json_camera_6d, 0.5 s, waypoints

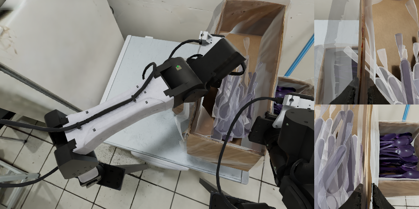R 294 32 427, 33 -44 84, 94 24 -24, 11. L 156 -120 505, 36 -41 83, 93 25 -28, 11. Camera 745, -12 -33 -94
{"right": {"position": [0.294, 0.032, 0.427], "rotation": [0.094, -0.865, -0.494, 0.940, 0.241, -0.243], "gripper": 0.011}, "left": {"position": [0.156, -0.120, 0.505], "rotation": [0.097, -0.874, -0.475, 0.926, 0.254, -0.279], "gripper": 0.011}}

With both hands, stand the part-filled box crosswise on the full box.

{"right": {"position": [0.297, 0.035, 0.447], "rotation": [0.091, -0.874, -0.477, 0.941, 0.232, -0.245], "gripper": 0.000}, "left": {"position": [0.158, -0.113, 0.532], "rotation": [0.116, -0.875, -0.470, 0.940, 0.250, -0.232], "gripper": 0.000}}
